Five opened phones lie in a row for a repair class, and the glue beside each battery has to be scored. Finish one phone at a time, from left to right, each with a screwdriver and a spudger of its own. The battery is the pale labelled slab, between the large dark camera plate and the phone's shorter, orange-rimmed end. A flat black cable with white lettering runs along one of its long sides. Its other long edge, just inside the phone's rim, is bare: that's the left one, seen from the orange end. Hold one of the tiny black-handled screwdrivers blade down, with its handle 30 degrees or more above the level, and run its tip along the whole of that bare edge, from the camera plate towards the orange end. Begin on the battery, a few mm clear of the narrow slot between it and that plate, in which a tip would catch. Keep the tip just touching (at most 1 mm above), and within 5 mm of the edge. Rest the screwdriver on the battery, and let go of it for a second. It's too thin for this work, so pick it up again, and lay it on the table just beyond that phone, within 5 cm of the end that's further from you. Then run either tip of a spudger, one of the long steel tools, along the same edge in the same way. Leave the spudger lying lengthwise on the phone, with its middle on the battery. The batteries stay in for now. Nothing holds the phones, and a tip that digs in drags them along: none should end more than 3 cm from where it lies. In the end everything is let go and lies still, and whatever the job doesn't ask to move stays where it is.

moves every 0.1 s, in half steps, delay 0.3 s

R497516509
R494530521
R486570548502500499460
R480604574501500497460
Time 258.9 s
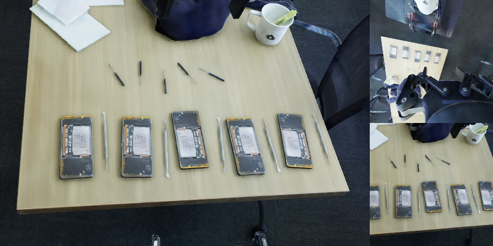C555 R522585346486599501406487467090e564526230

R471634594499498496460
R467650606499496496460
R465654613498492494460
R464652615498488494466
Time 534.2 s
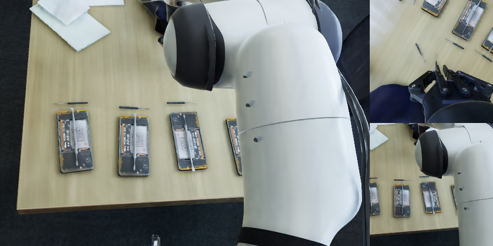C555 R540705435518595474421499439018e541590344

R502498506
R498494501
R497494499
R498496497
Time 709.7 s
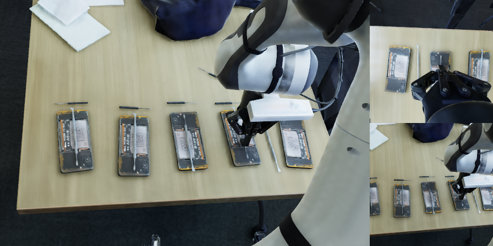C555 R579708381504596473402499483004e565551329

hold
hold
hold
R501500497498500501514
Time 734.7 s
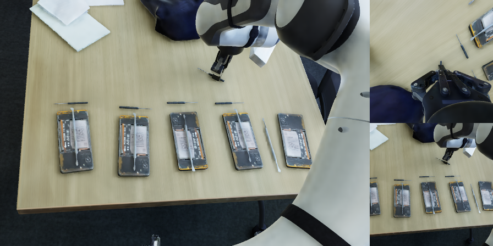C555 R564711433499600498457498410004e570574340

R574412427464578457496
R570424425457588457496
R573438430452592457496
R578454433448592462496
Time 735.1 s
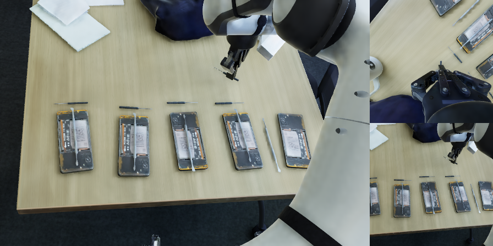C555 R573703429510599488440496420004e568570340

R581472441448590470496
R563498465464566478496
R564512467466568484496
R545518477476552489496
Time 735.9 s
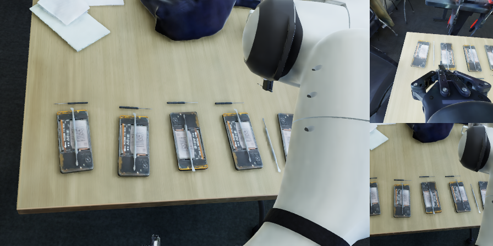C555 R590689409506578438401495484004e567588344

R563524415496534498496
R527514429499518496496
R501502437500510493496
R491496446502506492496
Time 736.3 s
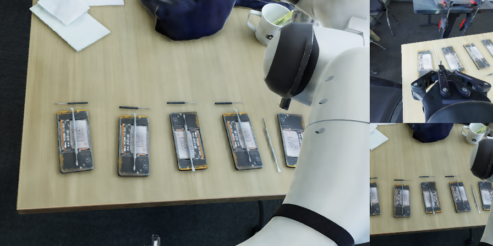C555 R602694399489573433401495511004e576595343

R493492450502506492496
R500492457502506492496
R504492463502506492496
R507494471502506492496
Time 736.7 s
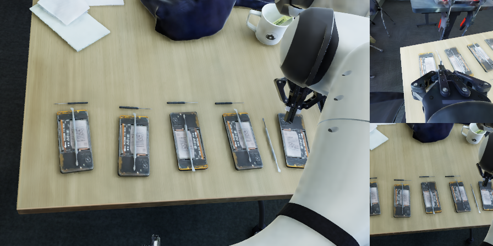C555 R604697393486573433401494514004e578588342

R508496476502506492496
R507496478502506492496
R507498478503506493496
R508498480503504493496
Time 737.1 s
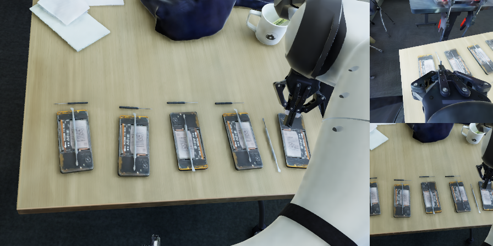C555 R603697391486574434401495515004e578582341

R506498479501504494496
R504500481499504496496
R504502481
R504504481499502496496
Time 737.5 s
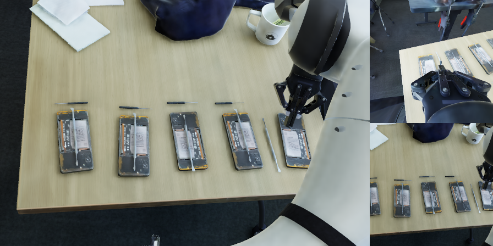C555 R603697390487575436401496516004e578580340

R504506481
R505504482501502494496
R504502485
R506500487
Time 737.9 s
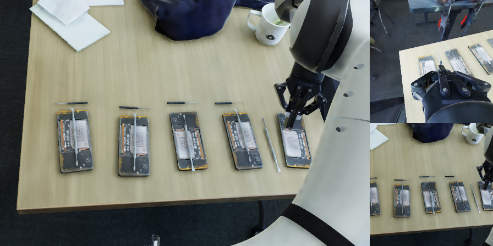C555 R603697389487576436401496516004e578578340

R506500487
R506502487
R506504487502500496496
R505504489
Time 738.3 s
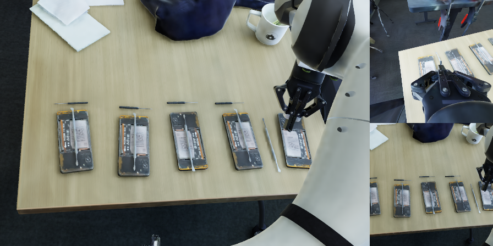C555 R603698388487576437401497517004e578577340

R505502489
R505500489
R505500489
R505502489
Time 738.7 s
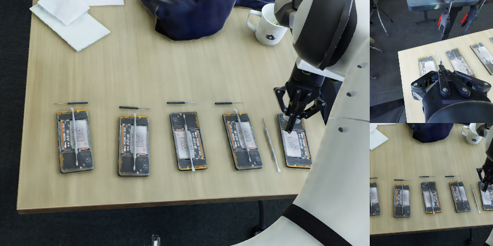C555 R603699388487577438402497517004e578576339

R505502489
R506502491501500497496
R506502491
R506502491
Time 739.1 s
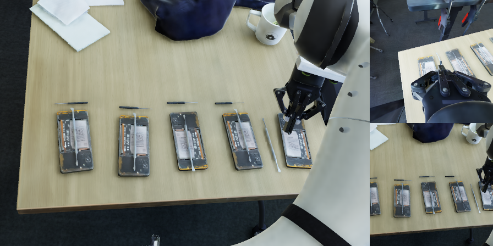C555 R603699387487577438402497517004e578575339

R505500489
R505500489
R506502491
R506502491
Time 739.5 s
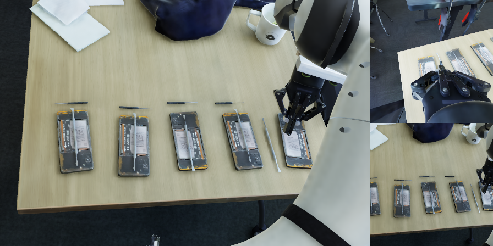C555 R603699387487578438402498517004e578574339

R504502492
R504502492
R504502492
R506502491501500497496
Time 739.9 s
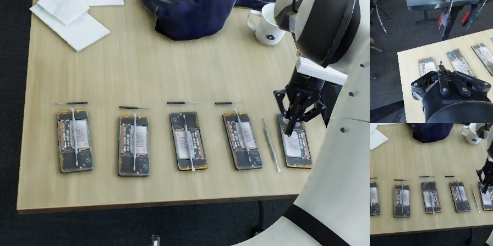C555 R603699386487578438402498517004e577574339

R504502492
R503500493
R503500493
R503500493
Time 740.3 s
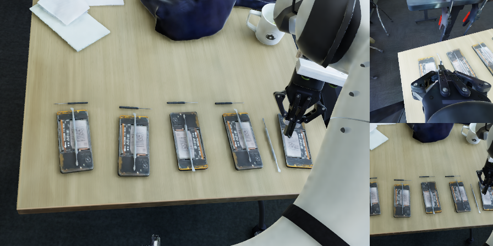C555 R604700385488578438402498517004e577573338

R501502494
R501502497
hold
hold
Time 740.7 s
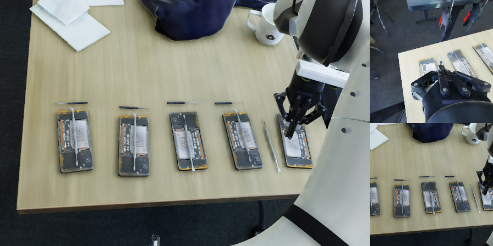C555 R604700384488578438401499517004e577573338

hold
R500502500502500499496
hold
R499502498
hold
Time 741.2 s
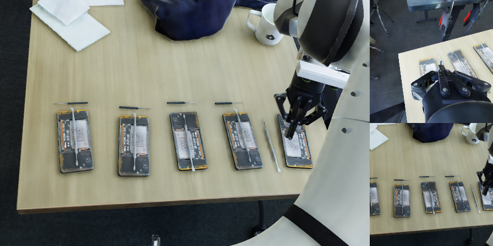C555 R604700384488578438401499517004e577572338

hold
R497502499
hold
hold
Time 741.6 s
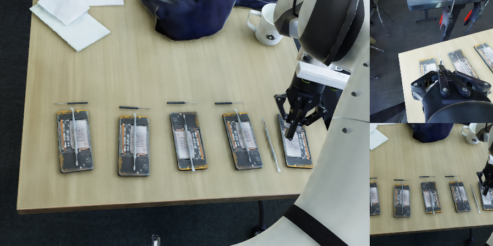C555 R604700384489578439401499517004e577572338

R499502498502500499496
R502502499
R501502497
hold
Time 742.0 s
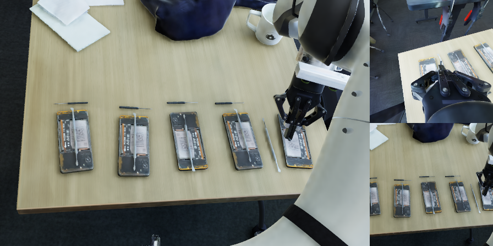C555 R604701384489578439401499517004e577572338

hold
R500502500
hold
R500504500
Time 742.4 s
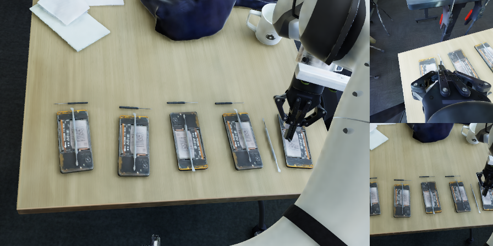C555 R604701384489579439401500517004e577571338

R500504500502500499496
R500504500
R501502497
hold
R501502497
R501502497502500499496
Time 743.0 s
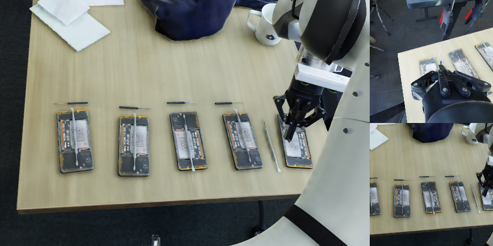C555 R604701384489579440401500517004e577571338

R501504497
R500500500
hold
hold
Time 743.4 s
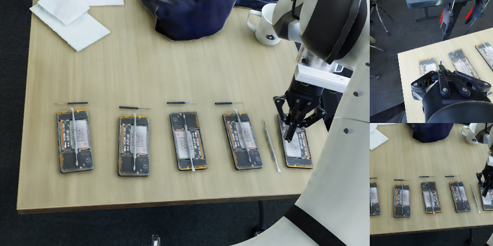C555 R604701383490580440401500517004e577571337

hold
R500500500
R499500498
R501500497
hold
R499500496
R499500496
R499500496
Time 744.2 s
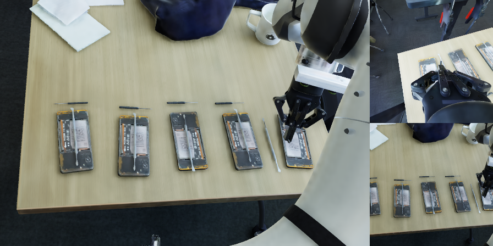C555 R604701383490580441402500517004e577570337

R499500496
R501500494
R501500494
R501500494
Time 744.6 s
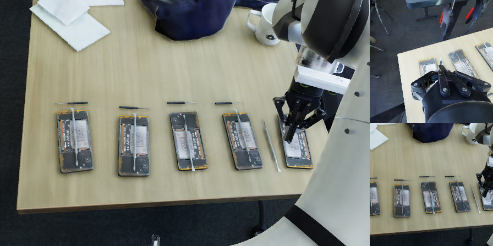C555 R604701383490580441402500517004e577570337

R501500494
R501500494
R501500494
R501500494
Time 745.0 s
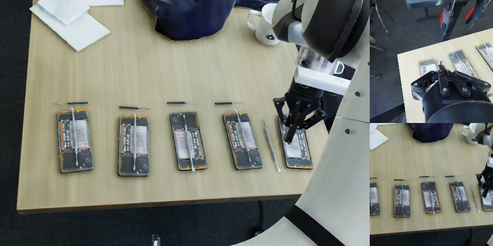C555 R604701382490580441401500517004e577569337

R502500496
R502500496
R502498496
R504498495
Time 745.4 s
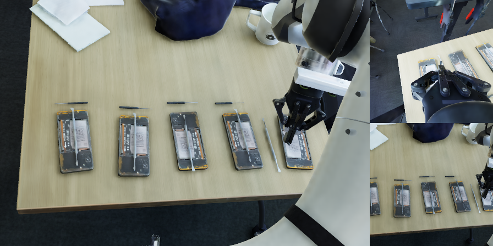C555 R604701381490580441401500517004e577569337

R503500493
R504500495
R504500495
R504500495
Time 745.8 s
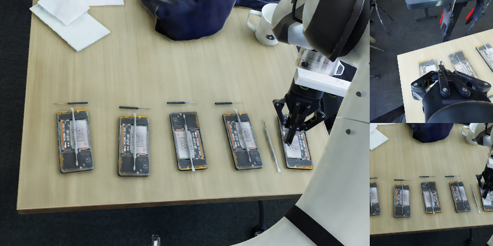C555 R603701381490580441401500517004e577568337

R504498495
R504498495
R504500495
R504500495
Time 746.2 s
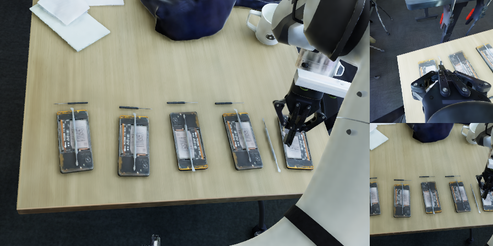C555 R603701380490580441401500517004e577568336

R504500495
R505500497
R503500498
R504500499
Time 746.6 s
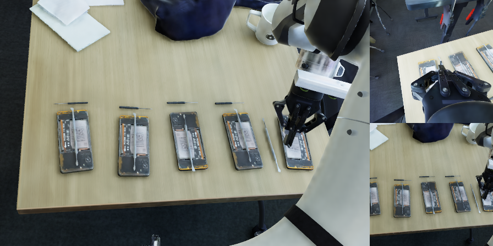C555 R603701380490580441401500517004e577567336

R504500499
R504500499
hold
hold
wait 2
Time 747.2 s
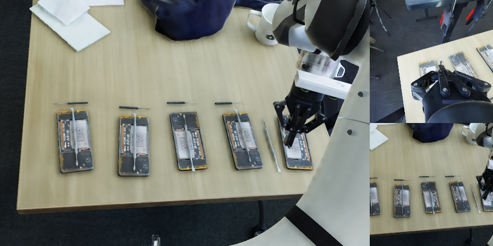C555 R604701379490580441402500517004e577567336

hold
R500500500
R499500498
hold
R499500496
R499500496
R498498494
R498498494
R500498493
R500498493
R500500493
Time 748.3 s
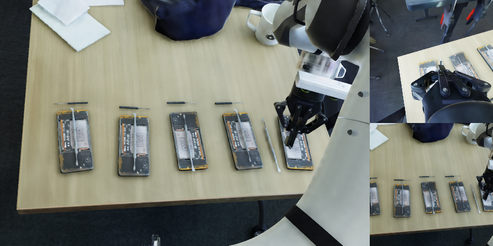C555 R604701379490580441402501518004e577567336

R498500494
R498498494
R498498494
R498498494
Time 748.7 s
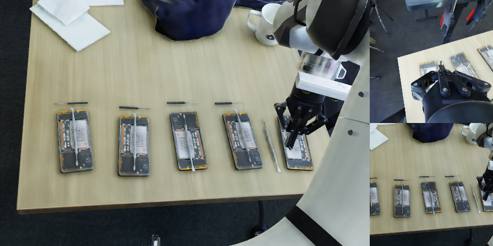C555 R604701378490580441402501518004e577567336

R501498494
R501500494
R501500494
R500498493
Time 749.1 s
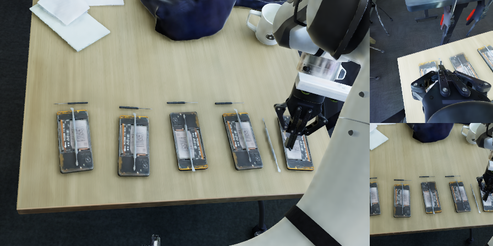C555 R604701378490580441402501518004e577566336

R500498493
R500498493
R500498493
R501498494
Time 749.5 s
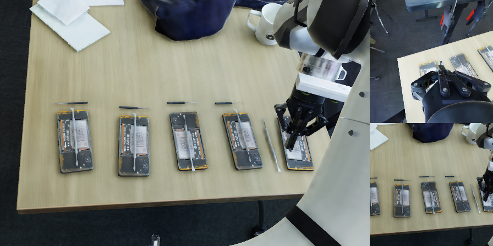C555 R604701377490580441402501518004e577566335

R501498494
R501498494
R501498494
R501498494
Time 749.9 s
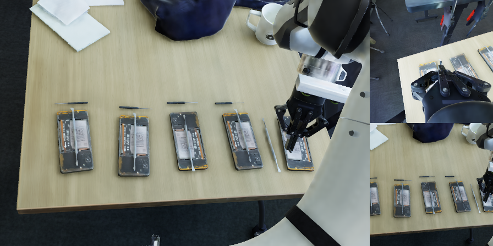C555 R604701377490580441402501518004e577565335

R499500496
R499500496
R499500496
R499498496
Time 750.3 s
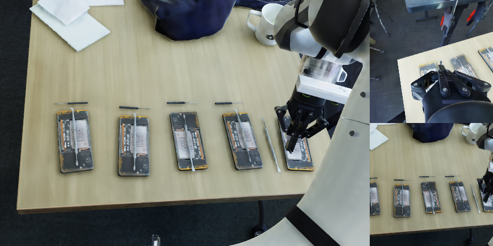C555 R604701376490580441402500518004e577565335

R501498494
R502498496
R502500496
R502500496
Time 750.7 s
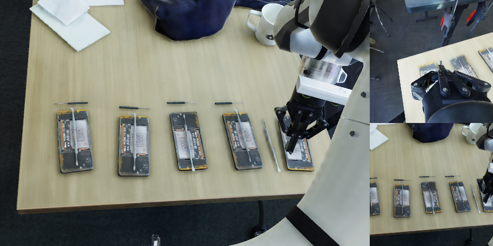C555 R604701375490580441402500518004e577565335

R502500496
R501498497
R499498496
R499500496
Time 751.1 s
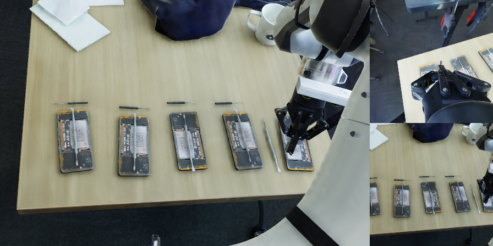C555 R604701375490580441402500518004e577564335

R501500494
R502500496
R502498496
R502498496
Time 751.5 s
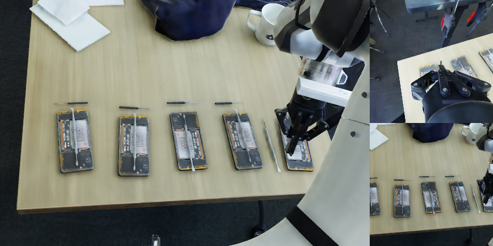C555 R604701374490580441402500518004e577564335

R502498496
R501500497
R501500497
R501500497
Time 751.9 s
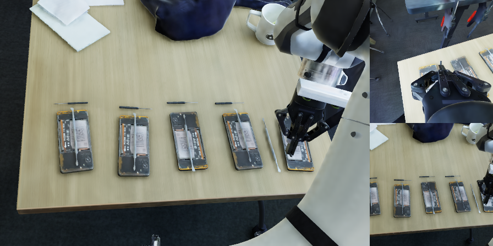C555 R604701374490580441402500518004e577563334

R502498496
R501498494
R501498494
R499500496
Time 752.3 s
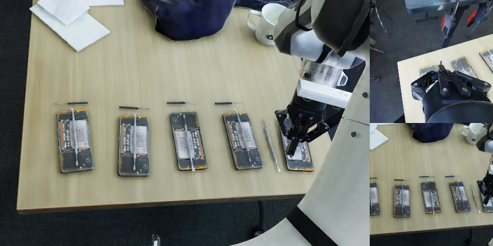C555 R604701373490580441402500517004e577563334

R501500497
R501500497
R501500497
R502500496
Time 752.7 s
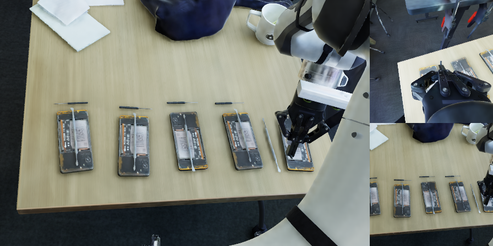C555 R604701372490580441402500517004e577563334

hold
hold
hold
hold
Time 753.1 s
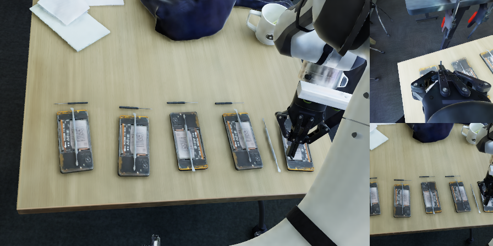C555 R604701372490580441401500517004e577562334

hold
R499500498
hold
R498500497
hold
R499500496
hold
R499500496
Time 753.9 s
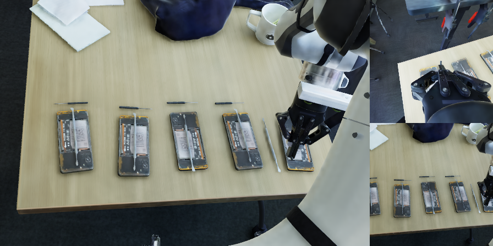C555 R604701371490580441401500517004e577562334

hold
R499500496
hold
R499500496
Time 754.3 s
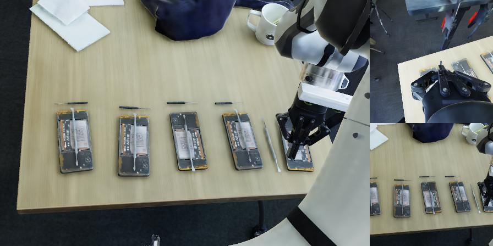C555 R604701371490580441401500517004e577562333

hold
R499500496
hold
R499500496
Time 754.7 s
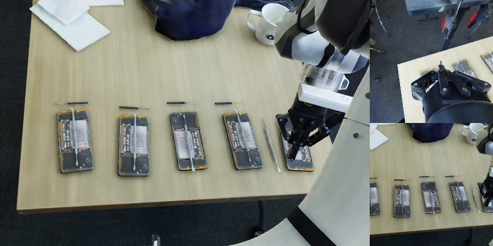C555 R604701370490580441401500517004e577561333

hold
R501498497
R501498497
R501500497
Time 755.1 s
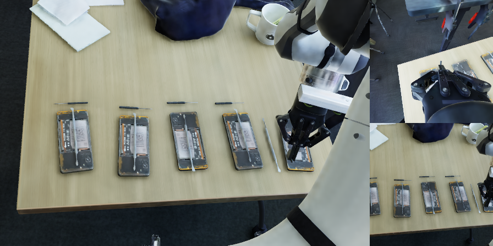C555 R604701370490580441401500517004e577561333

R501500494
R501500494
R501500494
R501500497
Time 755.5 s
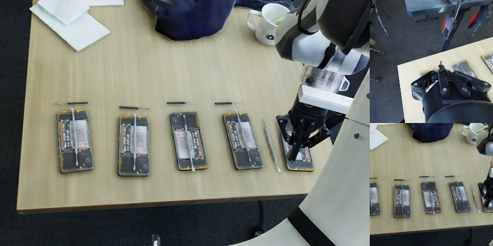C555 R604701369490580441401500517004e577561333

R501498497
R501498497
R499500496
R501500494
